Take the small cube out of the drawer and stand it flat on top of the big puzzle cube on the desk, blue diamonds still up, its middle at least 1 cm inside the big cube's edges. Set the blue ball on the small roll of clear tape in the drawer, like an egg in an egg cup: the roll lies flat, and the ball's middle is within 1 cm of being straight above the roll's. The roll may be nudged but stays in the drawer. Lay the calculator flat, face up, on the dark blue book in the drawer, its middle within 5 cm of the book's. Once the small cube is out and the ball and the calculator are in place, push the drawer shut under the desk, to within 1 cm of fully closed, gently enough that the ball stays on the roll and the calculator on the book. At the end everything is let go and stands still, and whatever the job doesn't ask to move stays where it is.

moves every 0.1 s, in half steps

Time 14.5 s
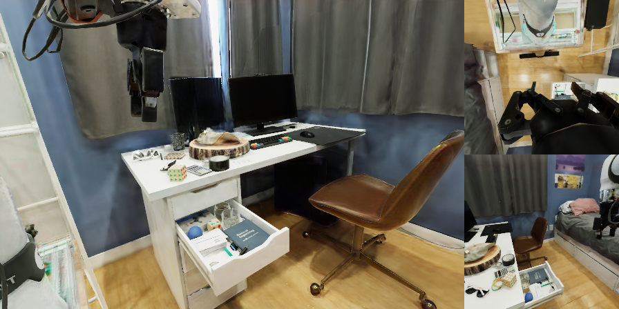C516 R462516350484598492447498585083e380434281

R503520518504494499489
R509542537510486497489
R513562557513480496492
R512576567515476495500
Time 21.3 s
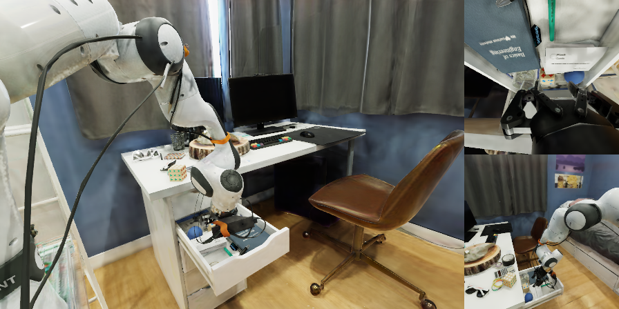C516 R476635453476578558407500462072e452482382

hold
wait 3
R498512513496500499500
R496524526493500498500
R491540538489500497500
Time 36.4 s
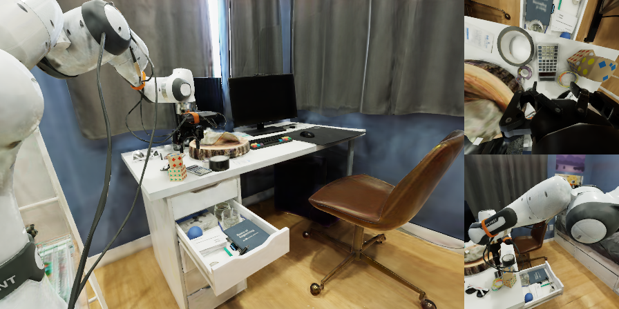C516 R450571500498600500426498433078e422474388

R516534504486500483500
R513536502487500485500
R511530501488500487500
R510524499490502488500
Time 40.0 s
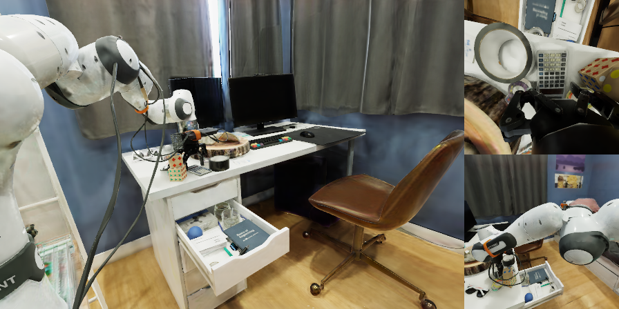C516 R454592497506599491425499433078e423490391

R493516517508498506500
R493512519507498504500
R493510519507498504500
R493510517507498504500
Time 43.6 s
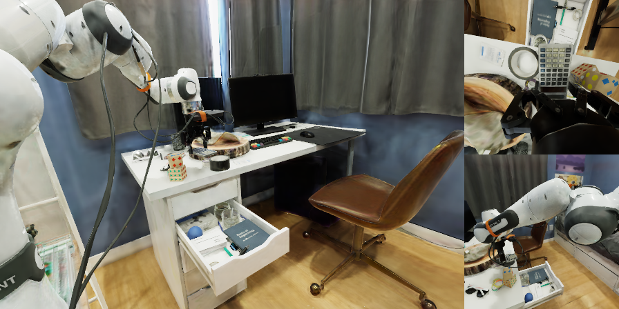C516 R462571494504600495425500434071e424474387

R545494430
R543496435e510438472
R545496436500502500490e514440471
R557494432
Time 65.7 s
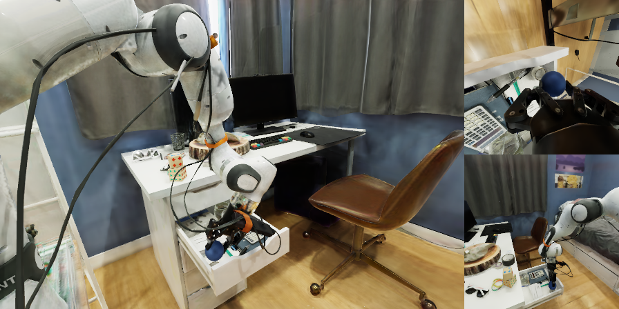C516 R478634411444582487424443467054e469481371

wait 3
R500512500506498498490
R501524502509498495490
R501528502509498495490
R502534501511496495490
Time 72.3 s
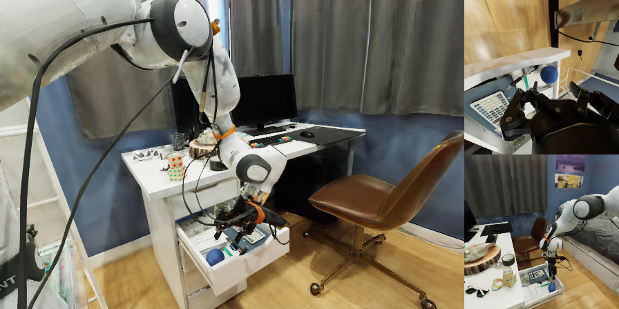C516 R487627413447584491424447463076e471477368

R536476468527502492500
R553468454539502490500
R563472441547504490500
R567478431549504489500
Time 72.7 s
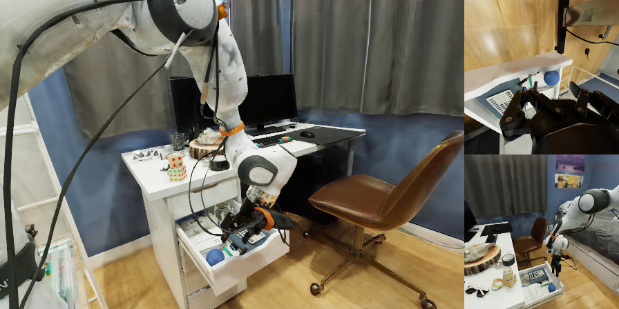C516 R495625406450586504421456456076e475471361

R553486442541504490500
R551502447542502487500
R550516453546502486500
R543540464552502484500
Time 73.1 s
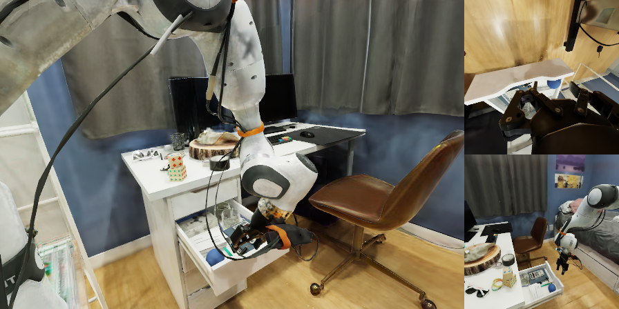C516 R503625397453585523419469450076e483469348

R541560469554504484500
R529586485554504484500
R518606499551504482500
R511590509538504486500e557606413
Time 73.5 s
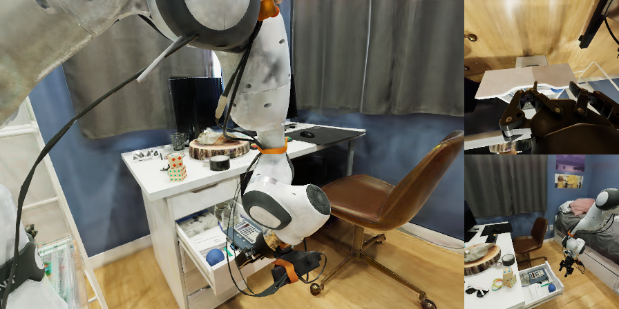C516 R505631393458580542417485446076e491475335

R509580522532504488500e545604423
R509568531529504487500
R507558537521502487500
R502554539514502490500
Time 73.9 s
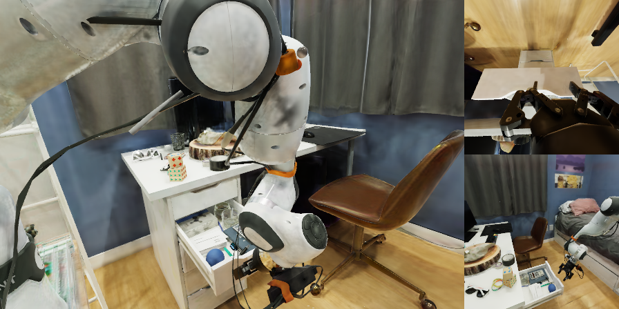C516 R504639396461575554416495445076e497486324

R496546543506502492500e510564486
R491538547504502493500e506556494
R487532548503502495500
R486528544
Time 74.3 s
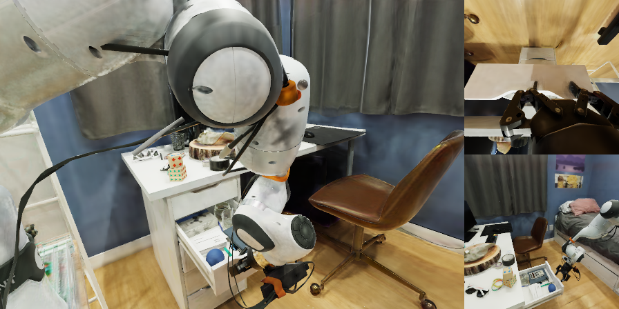C516 R501643403462574556417499445076e498492324

R480528550
R466524567e499546517
R454522587e498550528
R441520600
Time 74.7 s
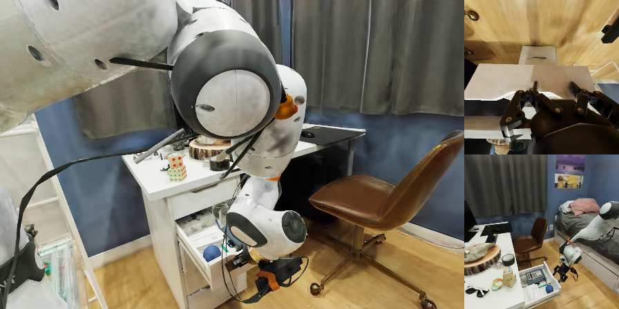C516 R497643410463574556417500445076e498495325

R439520600
R438520598
R440520598
R445520592
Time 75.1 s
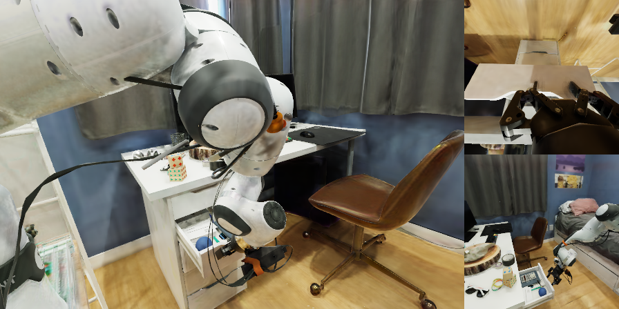C516 R490643421463574556417500445076e497498330

R447520592
R445520592
R448520589
R447520594
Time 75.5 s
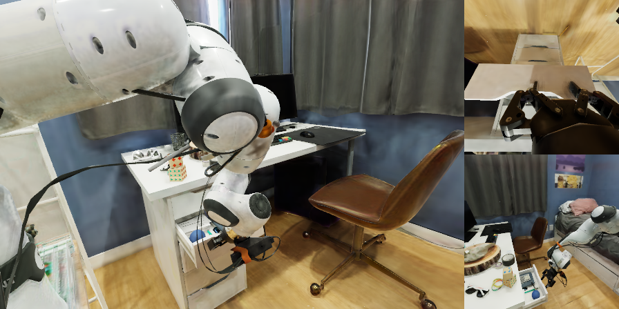C516 R481643434463574556417500444076e494501338

R446520596
R447522594
R446522596
R446522596
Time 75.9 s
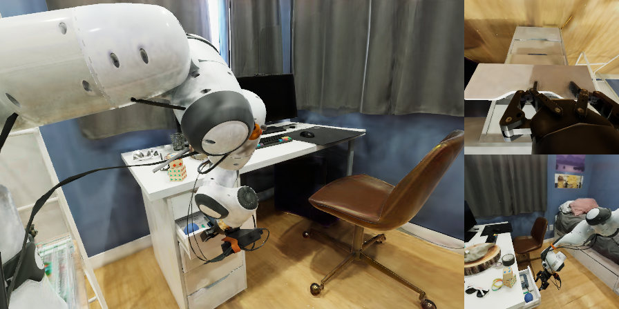C516 R473643446462574556417500444076e490504347

R449522593
R449522593
R449522593499506498500
R452522590499506498500
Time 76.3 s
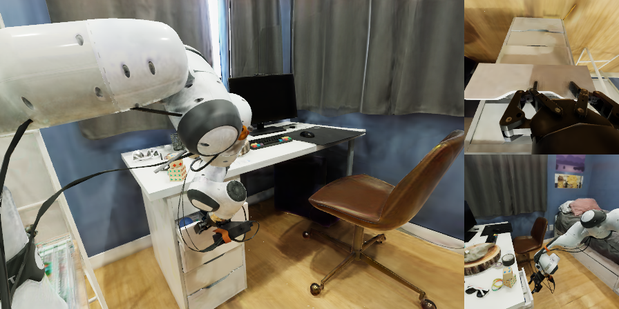C516 R466642457462574556417500444076e485506355

R466524567499506498500
R472524559499506498500
R477524549499506498500
R482526543498506499500
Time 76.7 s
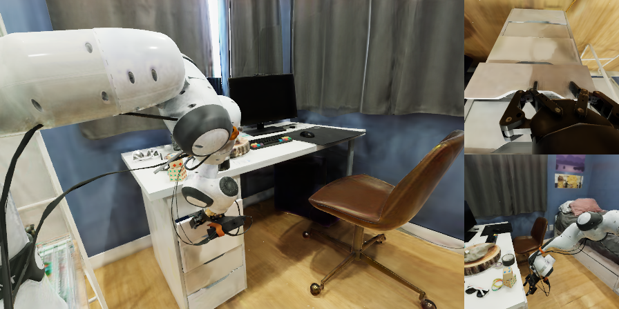C516 R461642465462574556417500444076e481508361

R485526540498506499500
R490526530498506499500
R489526526
R492526521
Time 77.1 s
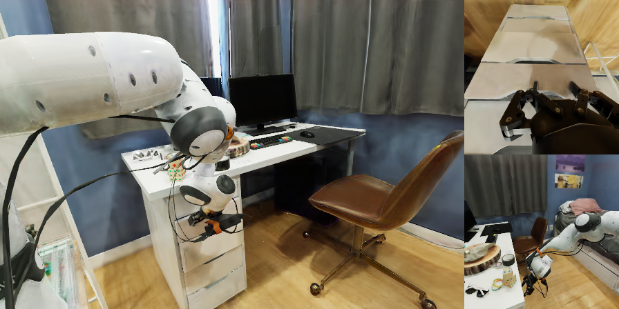C516 R459642470462574556417500445076e479509364

R492526521
R493526517
R493526519
R491526519
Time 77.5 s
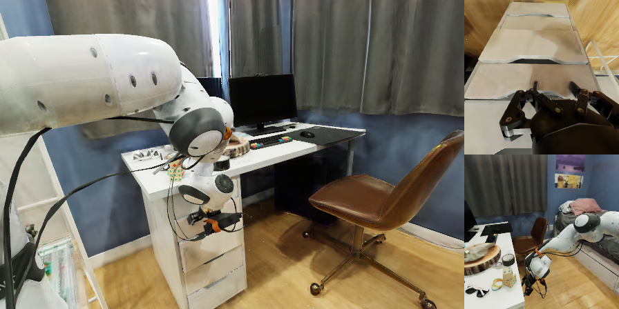C516 R457642471462574556417500445076e477509365

R491526519
R495526516
R497526511
R500526508
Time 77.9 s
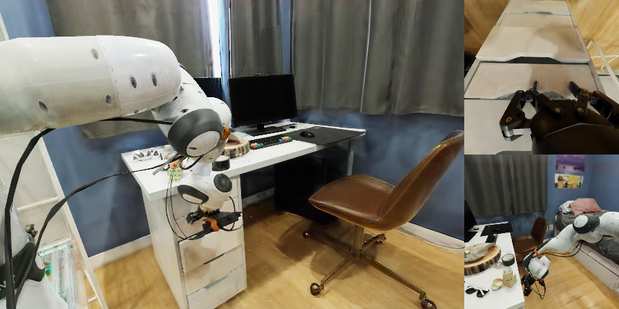C516 R456642473462573556417500445076e476510366

R501526504
R503526503
R503526503
R501526504
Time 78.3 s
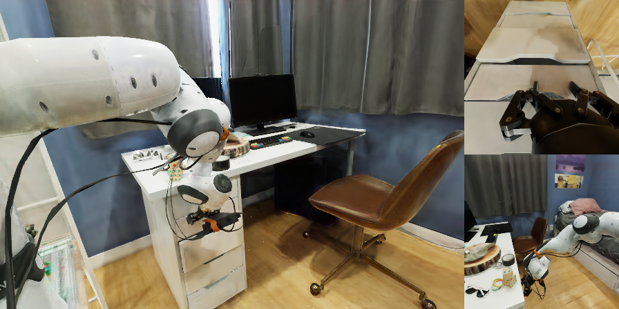C516 R456643473463574556416499445076e476510367

R501520504
R502512506
R502506506
R502502506
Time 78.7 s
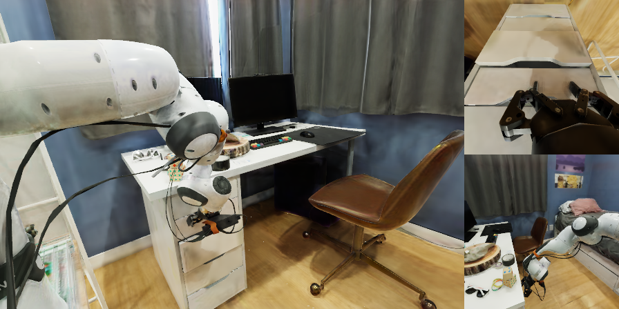C516 R456645473464575556416499446076e474512368

R500500506
R500500506
R500498506
R500498506
R500498506
R500498506
R500498506
R500498506
R508482493502500499507
R515466481502500499507
R529436460502500499505
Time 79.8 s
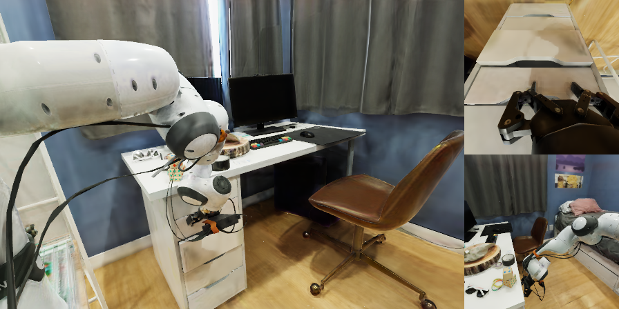C516 R457644474464574556415500447083e475511367

R540412433
R542406424
R535412418
R518438428498494499500
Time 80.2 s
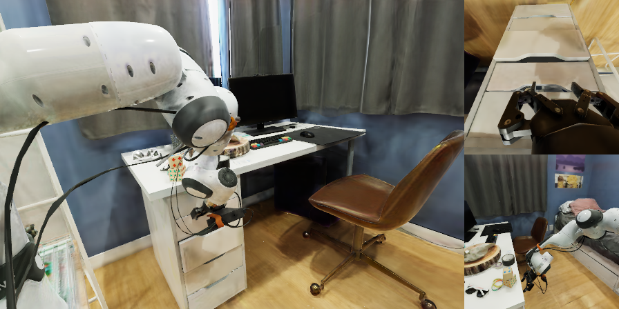C516 R464635470465573558414500449083e480504362

R500460439498494499500
R489476451498492499500
R488484460497492497500
R491486463497494497500
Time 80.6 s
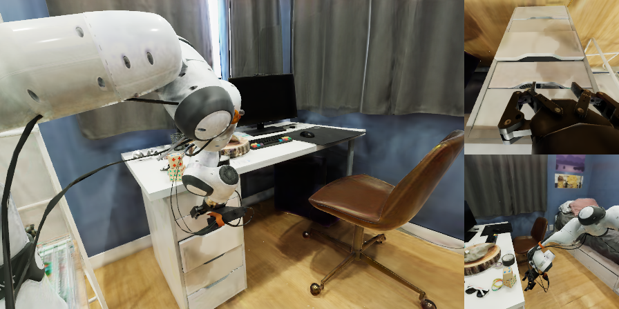C516 R464632468464573558414499448083e482501360

R496486466497494497500
R496488468
R493492471
R490498476
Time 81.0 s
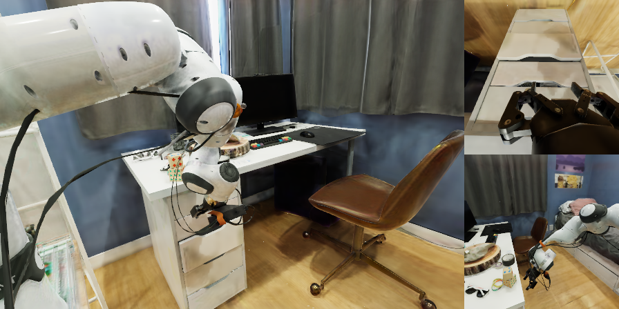C516 R465630465465574557415500447083e483498359

R489504485
R490506495
R494506502
R500504506
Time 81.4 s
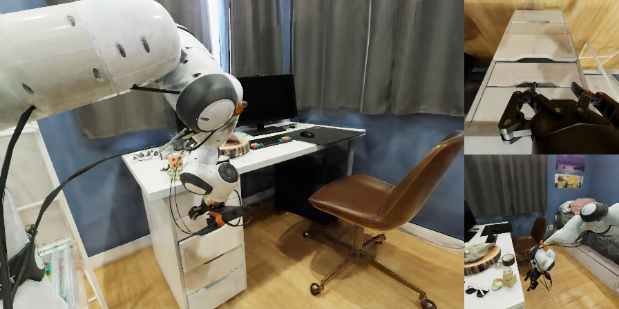C516 R463630462463574556416499446083e484497358

R502504508
R504504507
R504504507
R504504507
R504504507
R502504506
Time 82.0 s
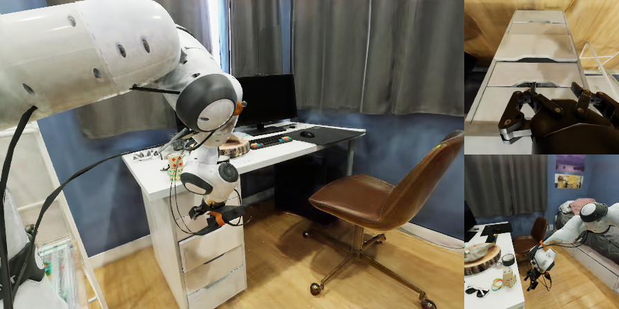C516 R463630463464575556416500446083e483497358

R501504504
hold
hold
hold
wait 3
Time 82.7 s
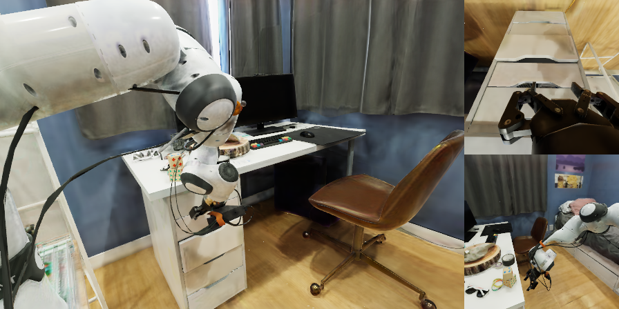C516 R464631463464575556416500446083e483497359

hold
hold
hold
hold
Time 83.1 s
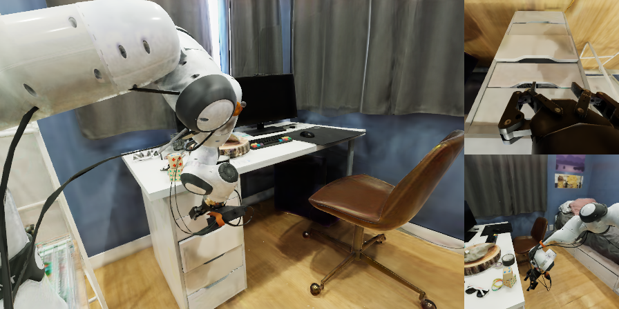C516 R463631463464575556416500446083e483497359

hold
hold
hold
hold
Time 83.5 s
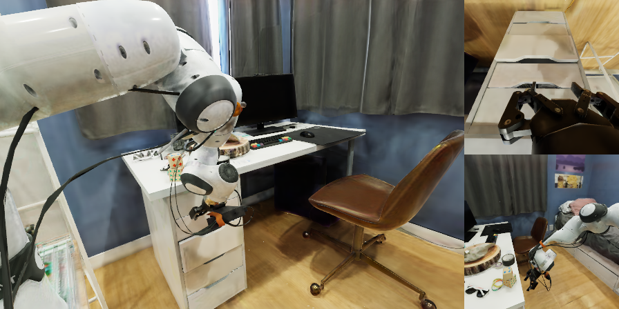C516 R464631463464575556416500446083e483497359

hold
hold
hold
hold
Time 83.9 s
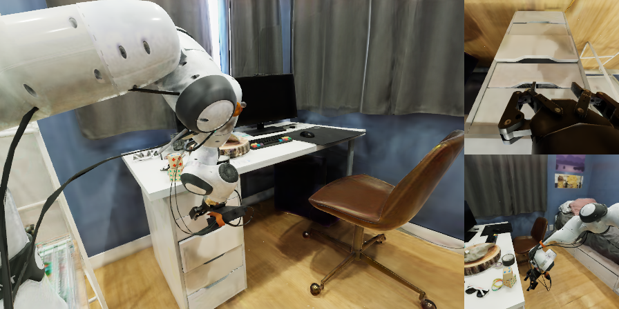C516 R464631463464575556416500446083e483497359

done
